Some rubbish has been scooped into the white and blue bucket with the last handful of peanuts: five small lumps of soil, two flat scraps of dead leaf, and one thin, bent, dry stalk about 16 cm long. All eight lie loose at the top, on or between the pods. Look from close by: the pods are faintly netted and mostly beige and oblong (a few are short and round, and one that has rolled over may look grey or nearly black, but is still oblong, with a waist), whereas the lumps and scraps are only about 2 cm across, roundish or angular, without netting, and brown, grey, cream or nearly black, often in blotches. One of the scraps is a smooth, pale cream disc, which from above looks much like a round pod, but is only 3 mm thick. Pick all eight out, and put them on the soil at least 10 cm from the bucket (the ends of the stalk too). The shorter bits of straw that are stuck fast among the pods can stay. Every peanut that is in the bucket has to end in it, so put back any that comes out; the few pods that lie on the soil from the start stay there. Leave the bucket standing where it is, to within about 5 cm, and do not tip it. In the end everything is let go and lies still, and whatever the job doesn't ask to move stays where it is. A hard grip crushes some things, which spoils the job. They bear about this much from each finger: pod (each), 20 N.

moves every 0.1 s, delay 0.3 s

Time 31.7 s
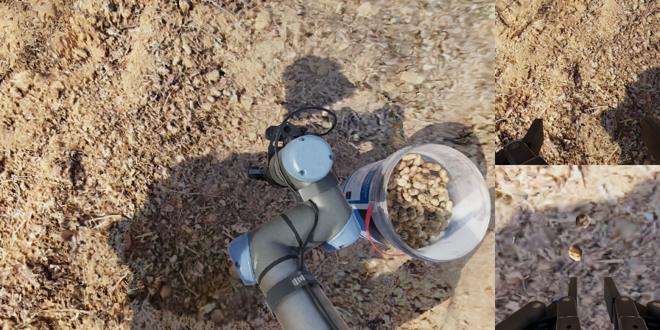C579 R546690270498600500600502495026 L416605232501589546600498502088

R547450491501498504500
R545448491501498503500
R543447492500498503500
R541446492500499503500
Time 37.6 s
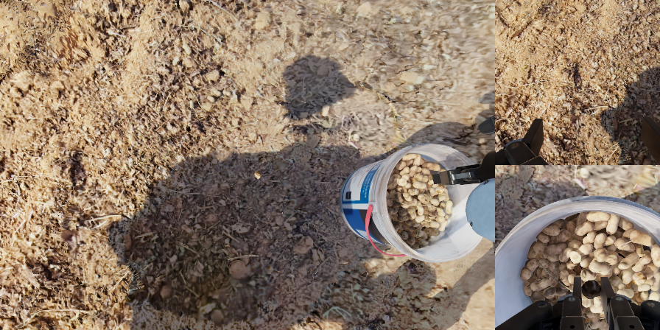C579 R620646265494600499598506516019 L416605232501589546600498502088

R449462518501493496490
R450463522501497498490
R469476516
R486490507
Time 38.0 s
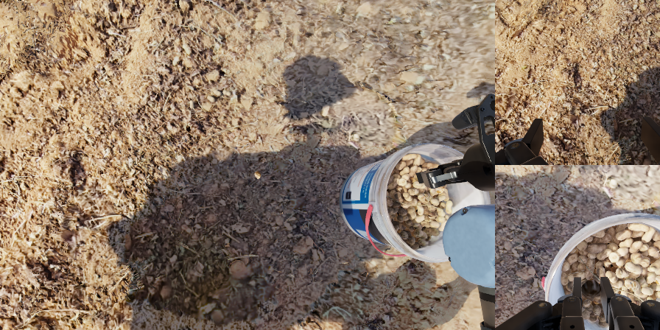C579 R601633267500600499595500530019 L416605232501589546600498502088

R500500500
hold
R497506505
R488523518
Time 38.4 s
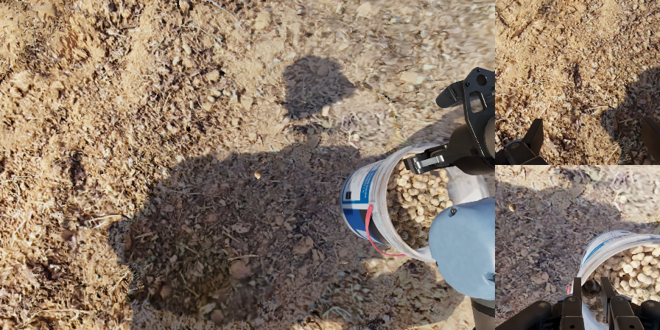C579 R593627271500600500595500530019 L416605232501589546600498502088

R473547534
R458572546
R445591551
R437606548
R432613539
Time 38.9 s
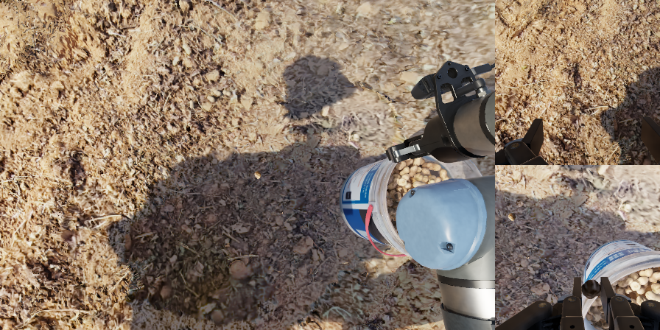C579 R582645283500600500596500530019 L416605232501589546600498502088

R433614527
R437607516
R446594506
R459573499
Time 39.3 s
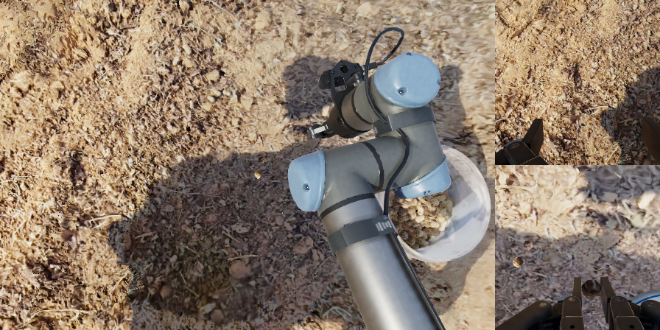C579 R561680296500600500596500530019 L416605232501589546600498502088

R474547497
R489521498
R497506500
hold
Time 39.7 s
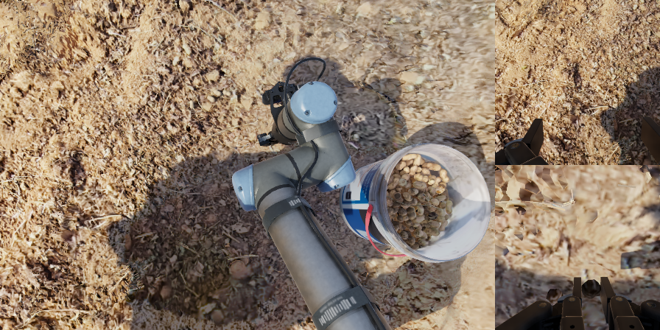C579 R545708297500600500596500530019 L416605232501589546600498502088

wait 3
R500505500
R500511500
R500512500
R500510499
R500506499500500500514
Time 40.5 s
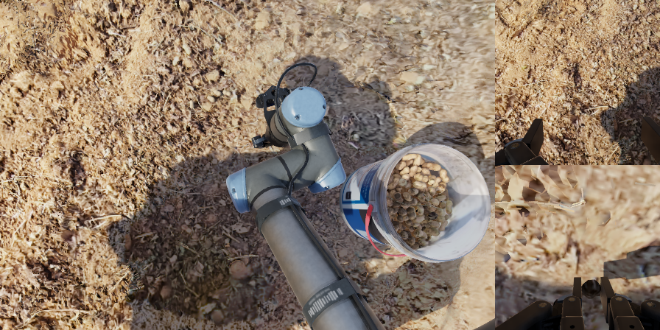C579 R544711297500600500595500530019 L416605232501589546600498502088

R500504499500500500507
R500501500500500500507
R500499499
R500493499
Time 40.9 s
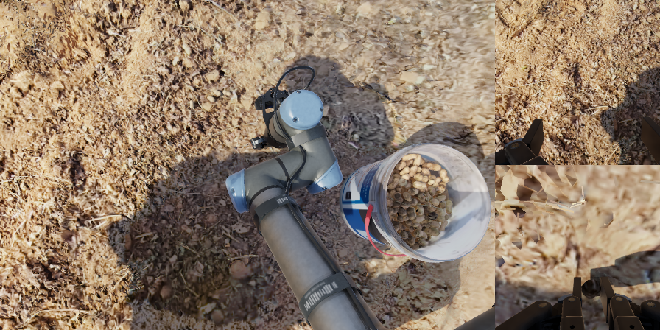C579 R545714297500600500595500530026 L416605232501589546600498502088

R500487500
R501473500
R502463500
R513451493500498501500
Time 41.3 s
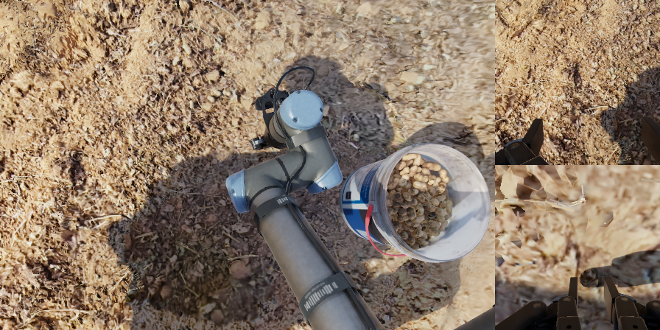C579 R545712296500600500595500530025 L416605232501589546600498502088

R523446488499495502500
R535446482499494503500
R538450480499494502500
R541452478500494502500
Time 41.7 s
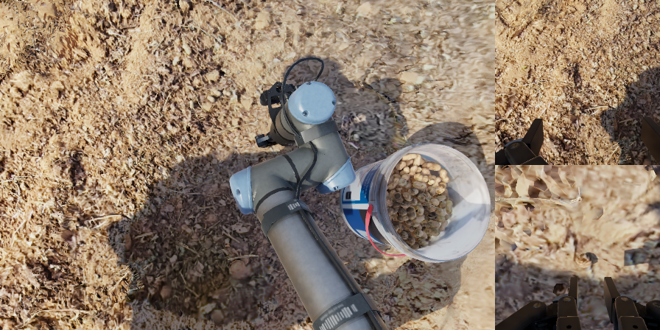C579 R549697294499600499595501532025 L416605232501589546600498502088

R541452477499493502500
R541451477499493503500
R540451478499494503500
R537449480500494503500
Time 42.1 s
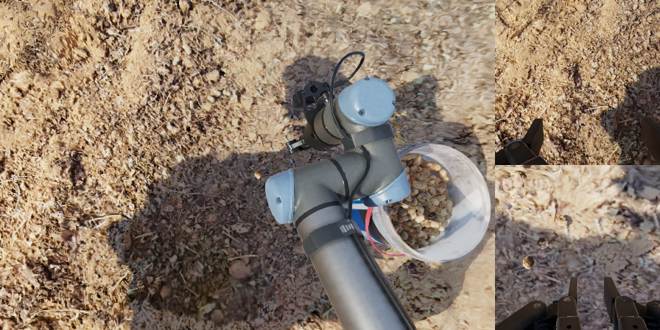C579 R563680287497600498592504540025 L416605232501589546600498502088

R536448481499494502500
R536447481499493502500
R537447481499494502500
R540450479500494503500
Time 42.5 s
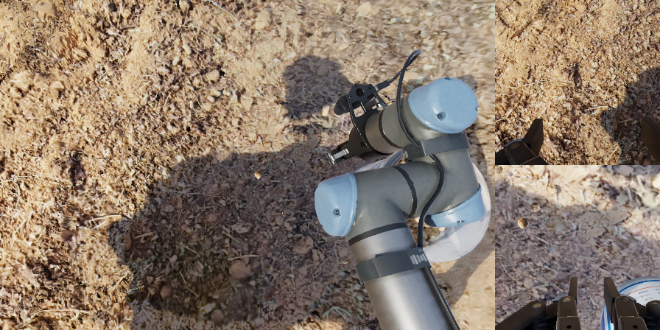C579 R577662279494600496588507547025 L416605232501589546600498502088

R542452479500494502500
R546456478499493502500
R547458478499494502500
R549462477499494503500
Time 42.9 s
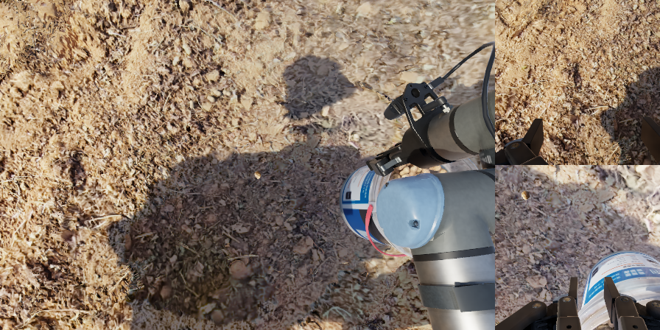C579 R593642271492599494583511554025 L416605232501589546600498502088

R549463476500494503500
R550463476500496502500
R551463476
R533476485
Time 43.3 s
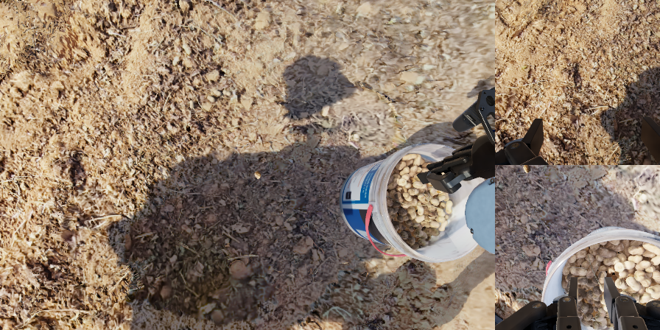C579 R608631264489599491579514560025 L416605232501589546600498502088

R514489494
hold
hold
hold
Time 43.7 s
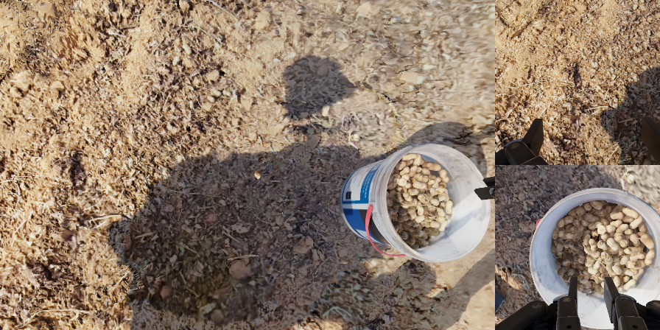C579 R621621258489599492578514561025 L416605232501589546600498502088

hold
R503512502
R511542504
R519579503
R524602497
R521598490
R515571488
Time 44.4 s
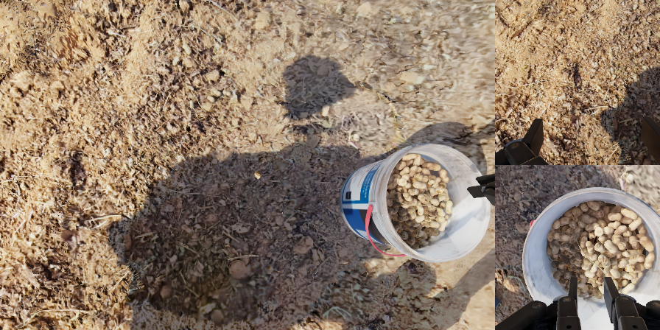C579 R624634260489599492578514561025 L416605232501589546600498502088

R506534492
R502510497
hold
hold
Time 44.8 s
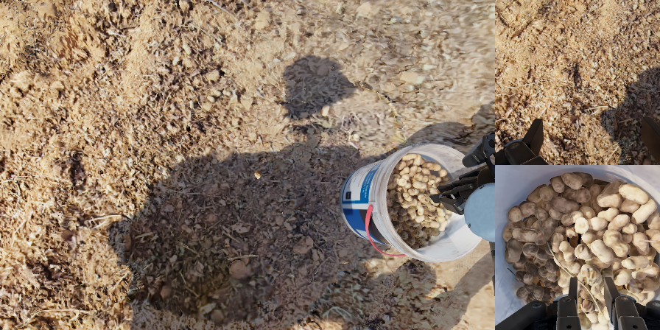C579 R630661257489599492578514561025 L416605232501589546600498502088

hold
R500505499
R499509499
R499513498
R498513499
R498511499
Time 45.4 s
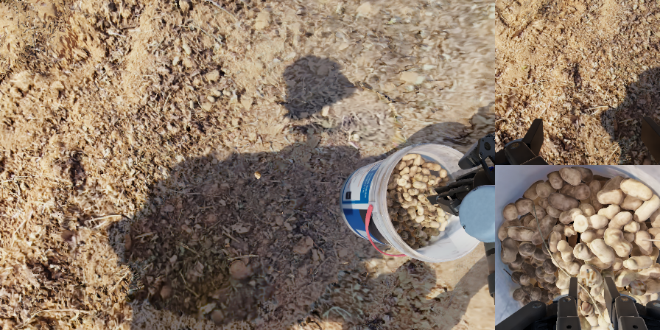C579 R630663257489599492578514561025 L416605232501589546600498502088

R498509500
R499507499
R499506500
R499503500
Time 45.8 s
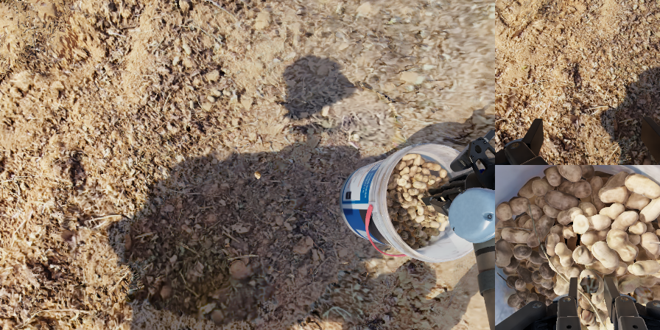C579 R629667256489599492578514561025 L416605232501589546600498502088

R499502500
R499501500500500499484
R499501500500500499484
R500500500500499500484
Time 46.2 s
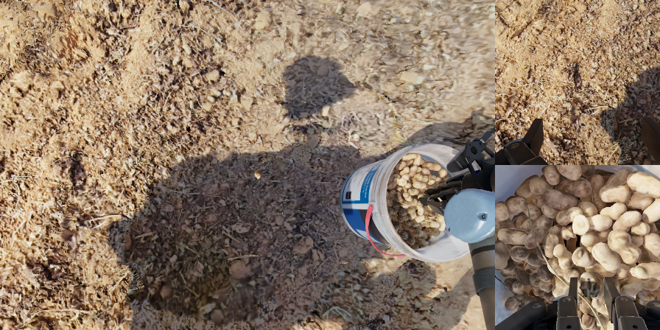C579 R629668256489599492578514561025 L416605232501589546600498502088

R500499500500499500491
R500499500500500500491
R500500500500501500491
hold
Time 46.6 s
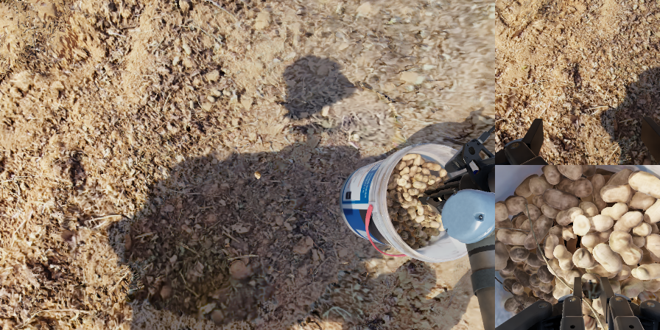C579 R629668256489599491578514561018 L416605232501589546600498502088

hold
hold
hold
R500497500
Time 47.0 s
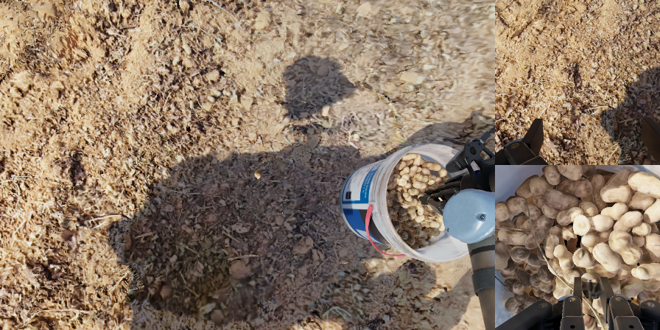C579 R629668256489599492578514561018 L416605232501589546600498502088

R500494501
R501486502
R502481502
R502469503501497498490
R502462503502494497490
R483456503503491497490
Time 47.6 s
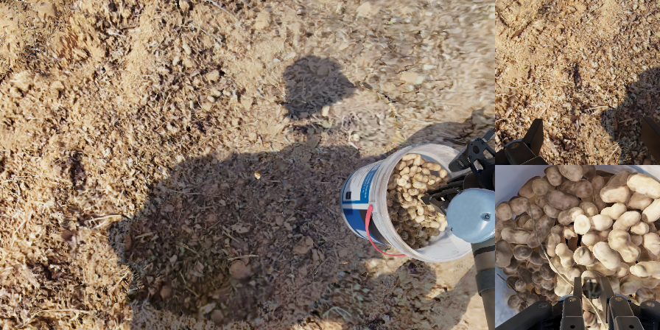C579 R629665256489599491578514561018 L416605232501589546600498502088

R465458500503492497490
R448460500504492497490
R447464500503492497490
R445465502503491497490
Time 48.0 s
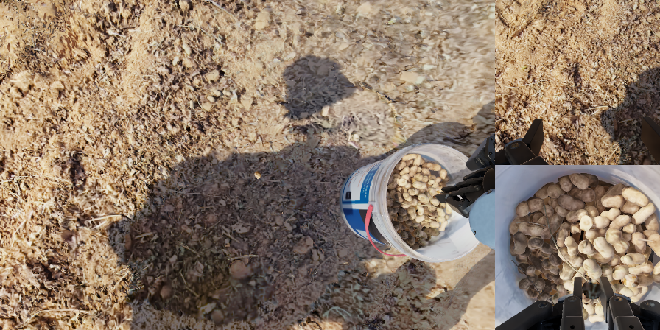C579 R624650257493600494573510568018 L416605232501589546600498502088

R445465503503492497490
R445464504504492497490
R445465503503492497490
R445465503502495498490
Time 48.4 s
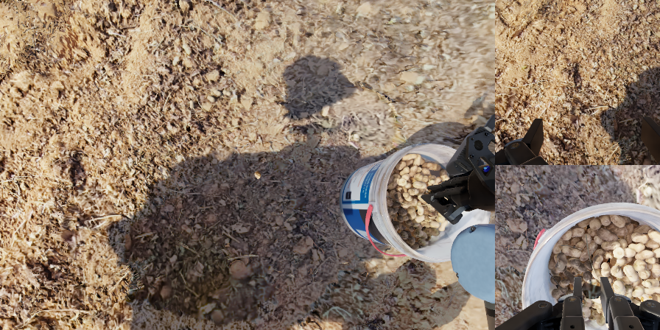C579 R605638257497600497566504575018 L416605232501589546600498502088

R445465503
R465477503
R484489501
hold
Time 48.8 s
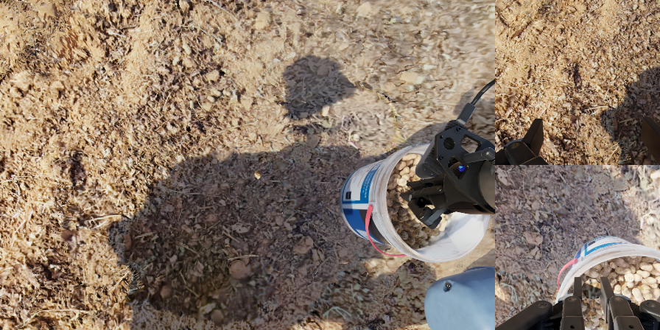C579 R585625258500600500561500579018 L416605232501589546600498502088

hold
R497504503
R491518510
R482538519
R473559526
R465575528
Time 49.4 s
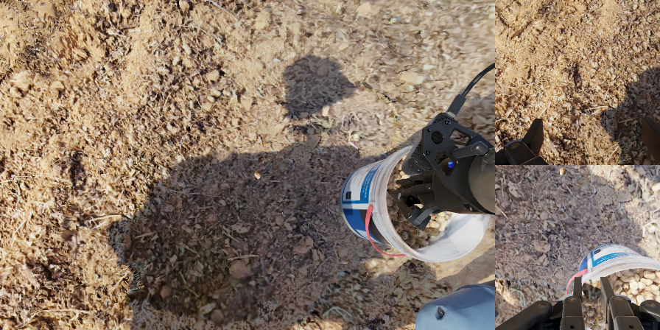C579 R581624259500600500561500579018 L416605232501589546600498502088

R460588526
R457597519
R457601510
R458601501
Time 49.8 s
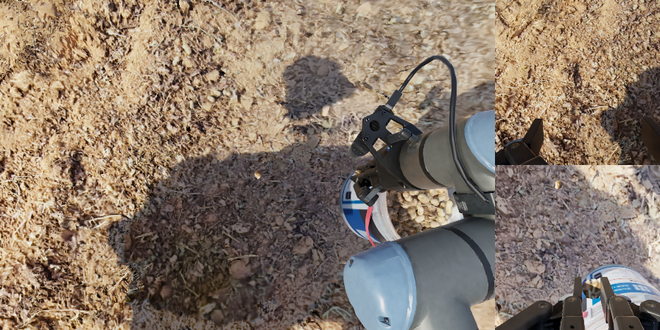C579 R569648268500600500561500579018 L416605232501589546600498502088

R462597492
R467588485
R473577480
R480562479
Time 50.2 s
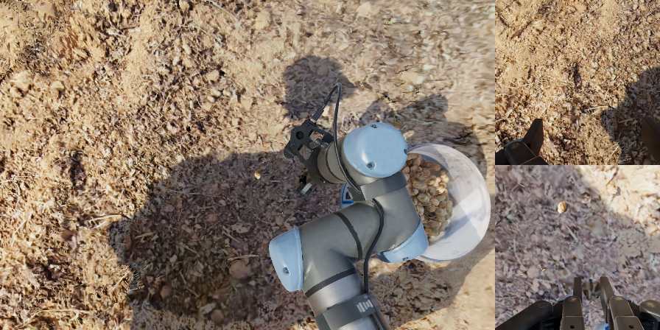C579 R554684270500600500561500579018 L416605232501589546600498502088

R486546482
R492528488
R496513494
R499504498
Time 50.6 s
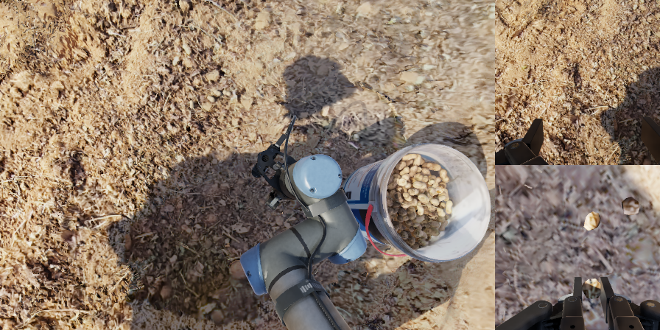C579 R546708263500600500561500579018 L416605232501589546600498502088

hold
hold
hold
R500507500
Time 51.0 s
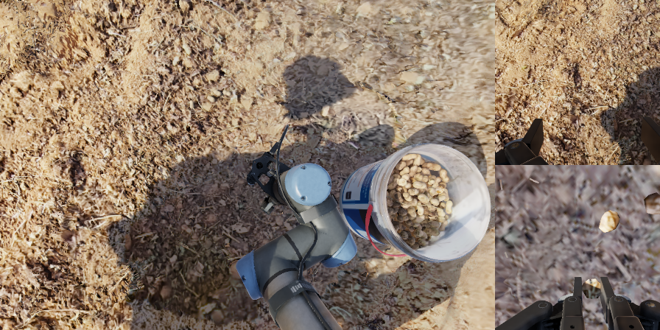C579 R545711262500600500561500579018 L416605232501589546600498502088

R500512500
R500513500
R500509499
R500505499500500500514
R500503499500500500507
R500501500500500500507
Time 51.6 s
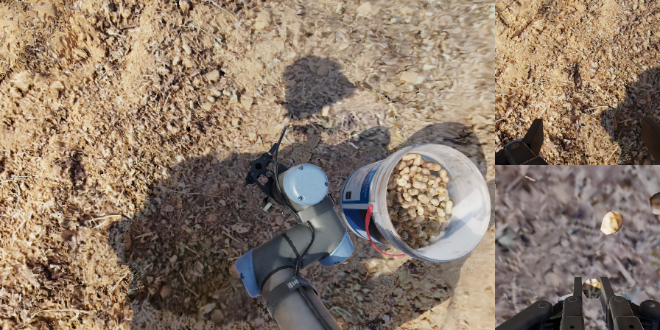C579 R545715262500600500561500579018 L416605232501589546600498502088

R500499500
R500493500
R500487500
R501473501
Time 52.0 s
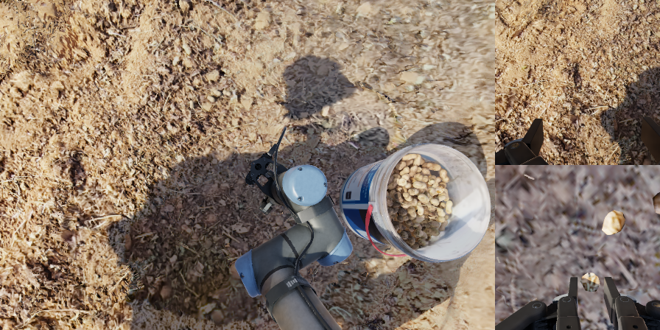C579 R545715262500600500561500579025 L416605232501589546600498502088

R502464501
R510449500500498500500
R518443499500496500500
R528439498500494500487
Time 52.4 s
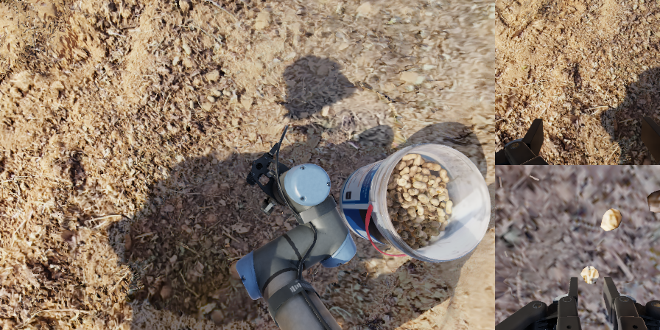C579 R546708261500600500561500579025 L416605232501589546600498502088

R531442498501494500487
R535443497501494500488
R535443497501495500500
R537444497500495501500
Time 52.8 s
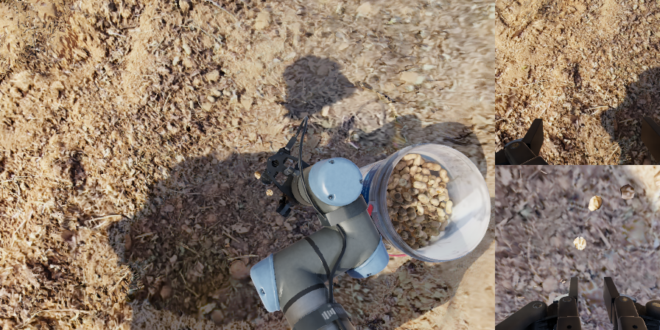C579 R554688261500600499556500583013 L416605232501589546600498502088

R537445497500495501500
R538445496500494500500
R538446496501494500500
R541448496501494500500
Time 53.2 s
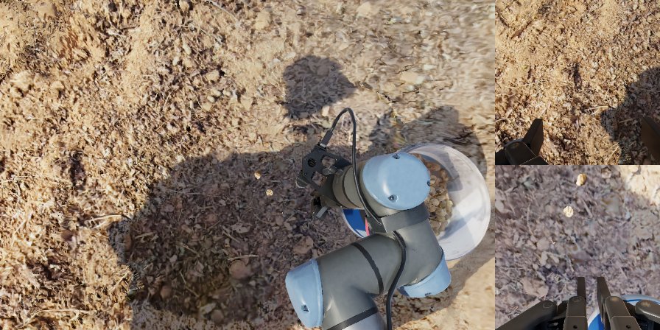C579 R569666259500600499550501587012 L416605232501589546600498502088

R544450495500495500500
R547453494500495500500
R549456494500495500500
R552459493501494500500
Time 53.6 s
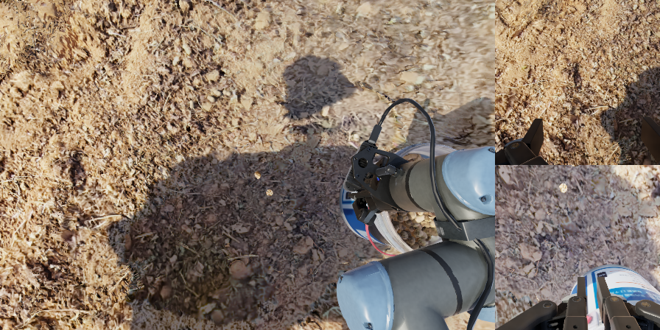C579 R581649258500600500544500590012 L416605232501589546600498502088

R553461493500494500500
R555462492500494500500
R555464493500495500500
R555465493500497500500
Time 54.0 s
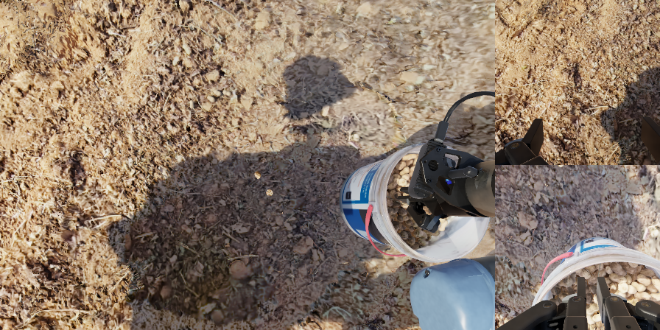C579 R602633255500600500537500593012 L416605232501589546600498502088

R555465493
R536477495
R516490497
hold
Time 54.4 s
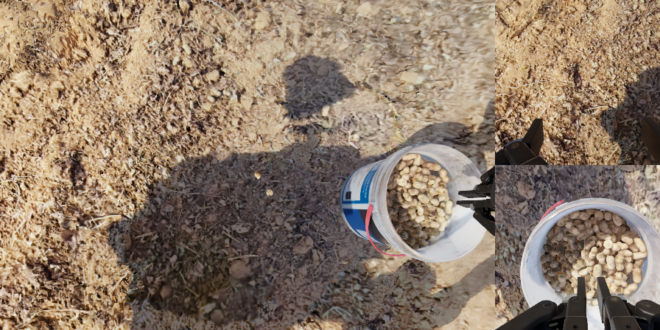C579 R619622254500600500533500594012 L416605232501589546600498502088

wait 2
R503509502
R511535505
R521568506
R528593501
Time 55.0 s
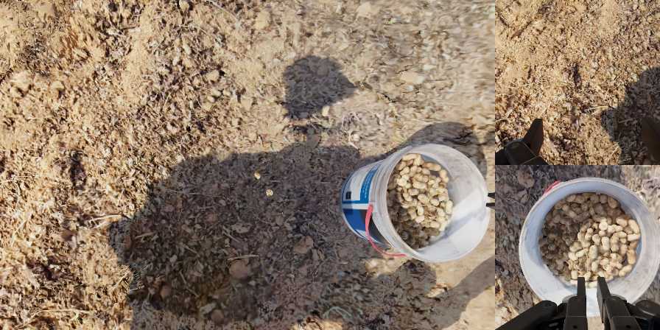C579 R623619253500600500533500594012 L416605232501589546600498502088

R528598493
R524588487
R515560487
R507529493
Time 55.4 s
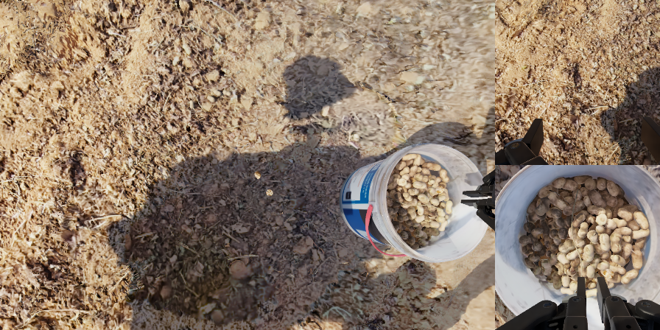C579 R632648254500600500533500594012 L416605232501589546600498502088

R502507498
hold
hold
hold
